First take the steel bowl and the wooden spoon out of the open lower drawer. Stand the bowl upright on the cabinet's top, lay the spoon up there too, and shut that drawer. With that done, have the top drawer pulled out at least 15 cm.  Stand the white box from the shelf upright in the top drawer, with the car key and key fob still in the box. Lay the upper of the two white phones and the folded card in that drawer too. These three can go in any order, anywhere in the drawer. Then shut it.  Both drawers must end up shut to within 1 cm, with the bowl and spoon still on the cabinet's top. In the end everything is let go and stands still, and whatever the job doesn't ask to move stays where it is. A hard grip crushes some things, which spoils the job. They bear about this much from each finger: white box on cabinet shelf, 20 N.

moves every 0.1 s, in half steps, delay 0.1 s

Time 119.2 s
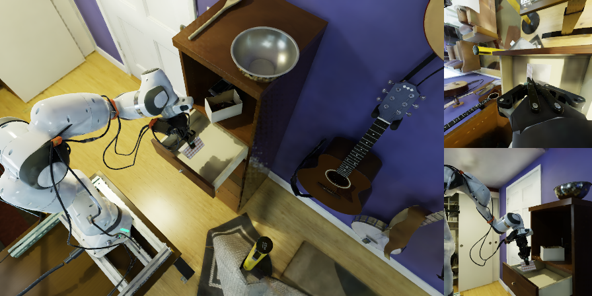C563 R473767386537584461434554553000e385656326

R504576511507504498499
R503568512507504498499
R504562514507502498500
R506554512508502496499
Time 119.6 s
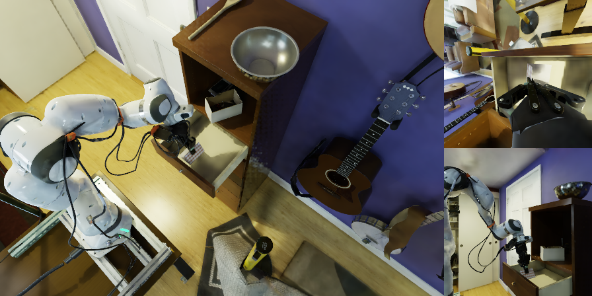C563 R472778385537584460435554553000e390656329

R504542514508502496499
R506536515508504496500
R506530515507504498499
R506526518507504498500
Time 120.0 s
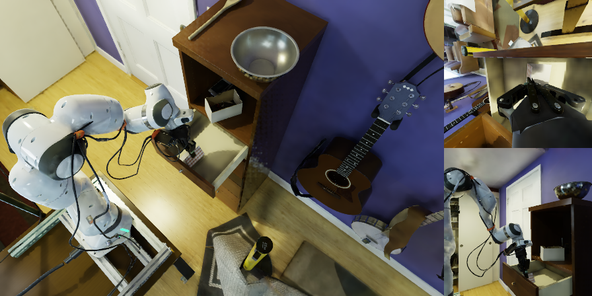C563 R472784384537584460435554553000e393657332

R506522518507504498500
R508520519507502498500
R509522517508502496500
R509522517510502497500
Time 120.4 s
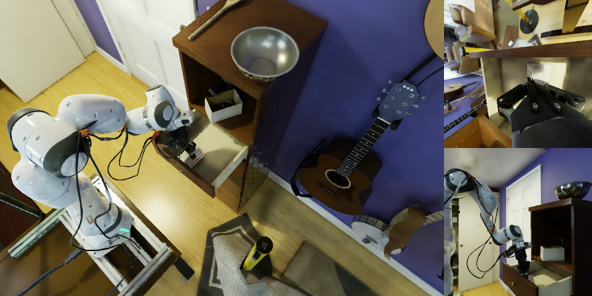C563 R472787384537584460435555553000e394657333

R508522516508504499500
R506516515508504499500
R508512516507504498500
R508508516507504498500
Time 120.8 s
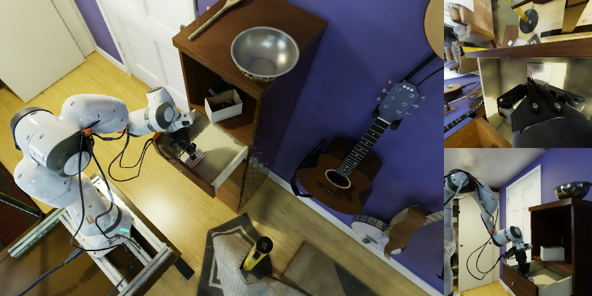C563 R472789384537584460435554553000e396658334

R506506518508504496500
R506504518508502496526
R508504519507502498526
R506504515506502499523
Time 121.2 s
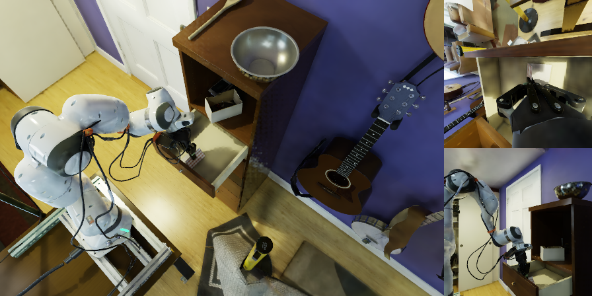C563 R472790385538584461435554554007e396658334

R505502509504502498514
R504502508503502500505
R503500505
R503498505
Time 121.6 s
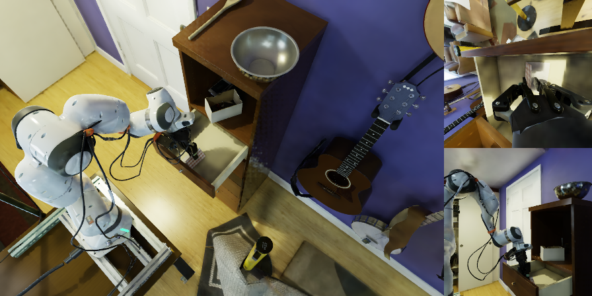C563 R472790386538585462436553556025e396658335

R502498504
hold
hold
hold
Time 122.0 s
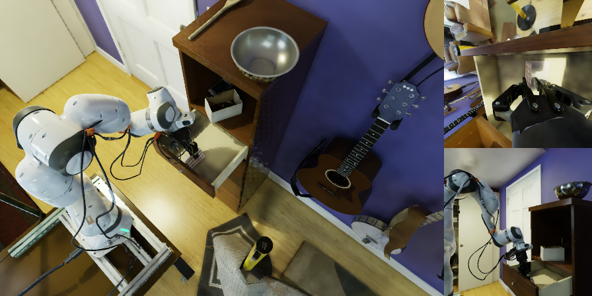C563 R473790386538585463436553556025e397658335

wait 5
R488474509
R477448520
R474408536499494502500
R477372545499488502500
R516358541500472503500
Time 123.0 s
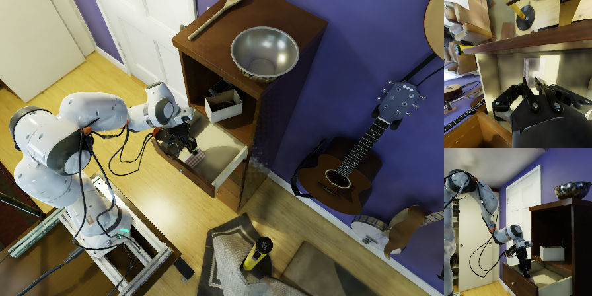C563 R471785391537585463436552556025e395658334

R555358530502460507500
R586366520503452510500
R603376515503448512500
R601390521504446514500
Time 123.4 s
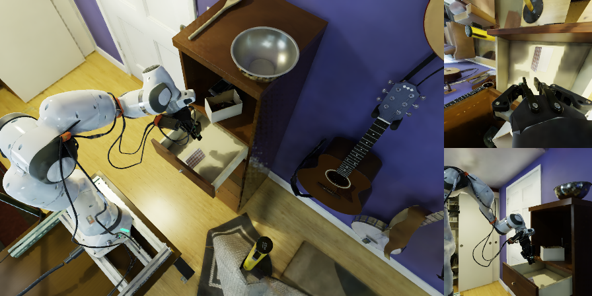C563 R479765397542586472425550543025e388656328

R592400532506444512500
R563418542506442512514
R538432548507442511514
R510450556507440511512
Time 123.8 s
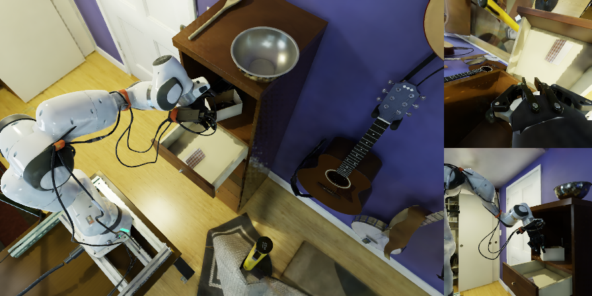C563 R493750402542589485413545523033e388656326

R491460559507440511500
R472470562509440512500
R463474560507444511500
R468480544507458508500
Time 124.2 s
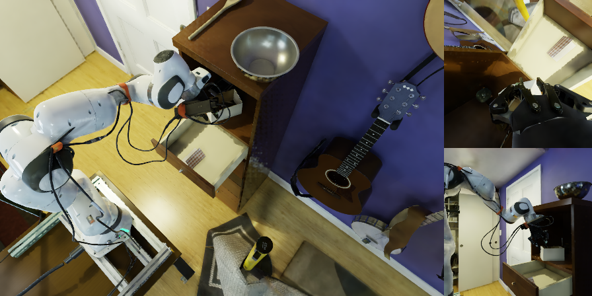C563 R492745411539592499408539498040e388656325

R470484538506464505500
R473486535506468505500
R474488530506470505500
R476488527506472505500
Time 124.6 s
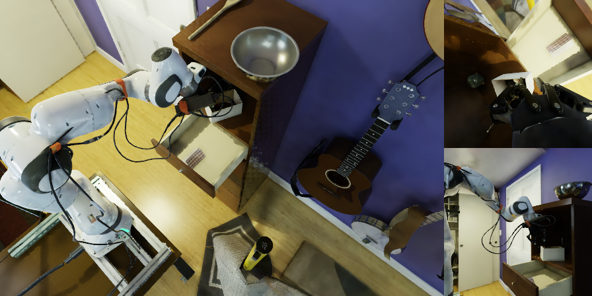C563 R488744417535593506408536482040e388656324

R481488521506478502500
R484488518506480502500
R484490518506482502500
R484490518506482502500
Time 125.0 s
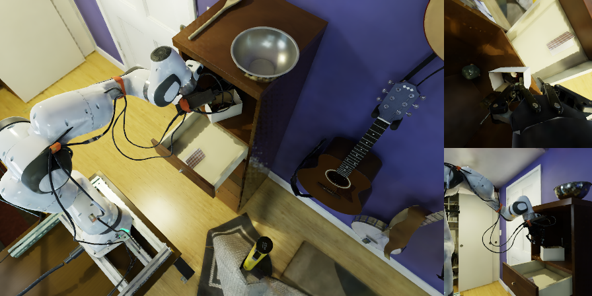C563 R485743420533594511410534473040e388656324

R484490518506482502500
R486490514506486502500
R491490508506490502500
R493490505506494499500
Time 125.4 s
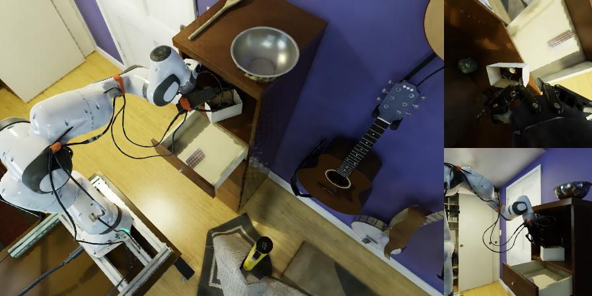C563 R483743422530594513411533468040e388656324

R496490502506494499500
R496490502506496499500
R496492502504496501500
R496494499
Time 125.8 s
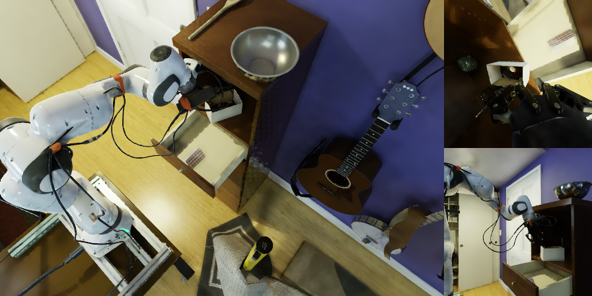C563 R483742423530594515412533467040e388656324

R496496499
R496500499
R497502498
R497504498
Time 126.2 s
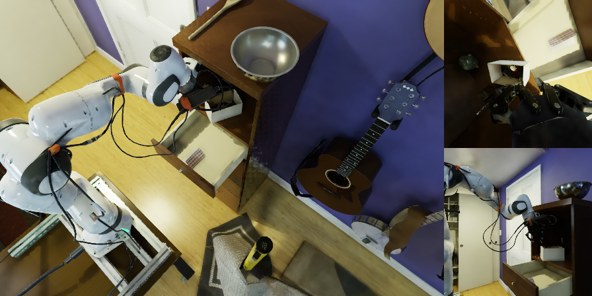C563 R483741423530594516412534466040e387656323

R497504498
R497504498
R498502499
hold
